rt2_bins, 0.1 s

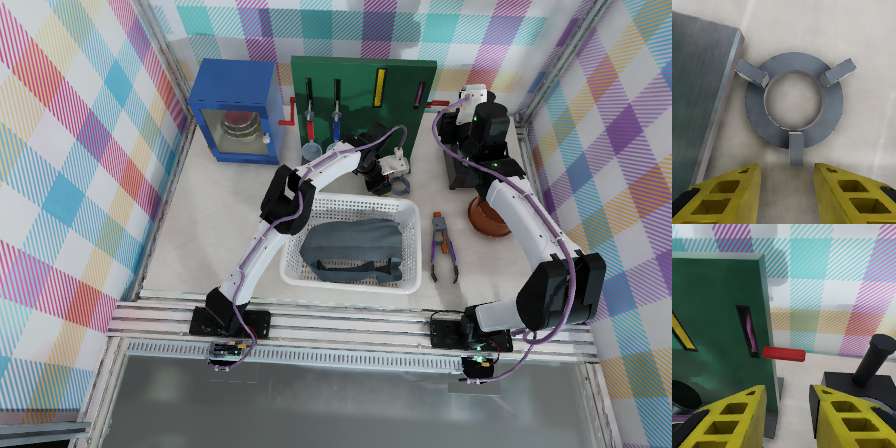R 453 -214 313, 94 15 -30, 16 -99 0, 28. L 439 -89 24, 12 -47 -88, -96 -27 1, 33. Camera -182 30 944, 46 2 -89, 5 -100 0

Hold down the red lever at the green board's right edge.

0 128 128 129 128 127 128 177 128 128 128 128 128 128 161
